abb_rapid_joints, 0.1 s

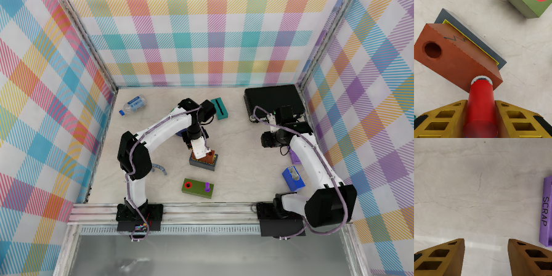R joints 7 69 59 -58 0 0, 269 -270 169, 37 4 -93, 12 -99 0, 39. L joints -44 110 102 -83 1 114, 258 59 159, -4 1 -100, -38 93 2, 23. Camera -172 1 967, 50 1 -87, -1 -100 -1
T_ROB_R: MoveAbsJ [7.5,69.4,59.4,-57.7,-0.1,0.1], vmax, fine, tool0;
T_ROB_R: g_MoveTo 39.0;
T_ROB_L: MoveAbsJ [-43.9,110.0,101.7,-82.9,0.5,113.9], vmax, fine, tool0;
T_ROB_L: g_MoveTo 23.4;

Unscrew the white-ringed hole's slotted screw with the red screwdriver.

T_ROB_R: g_MoveTo 39.9;
T_ROB_L: MoveAbsJ [-44.0,108.7,98.6,-80.2,0.5,113.8], vmax, fine, tool0;
T_ROB_L: g_MoveTo 0.0;
